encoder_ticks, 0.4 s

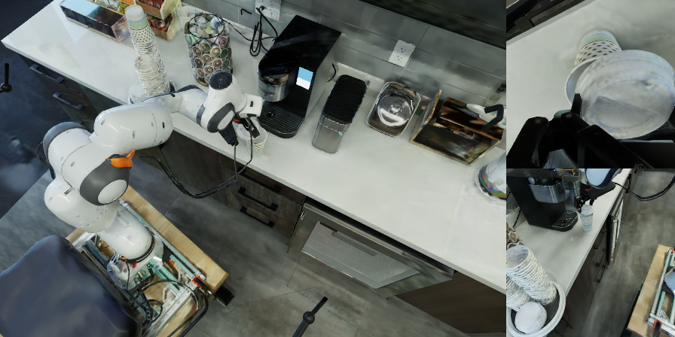R joints 2 -5 -5 -131 -7 144 15, 578 -41 157, 28 -8 -96, 26 96 0, 79. Camera 36 -515 1198, 36 30 -89, 65 -76 1
2068,1992,1991,560,1974,3683,2224,79

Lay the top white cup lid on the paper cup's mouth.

2058,2021,1977,577,1988,3710,2195,69
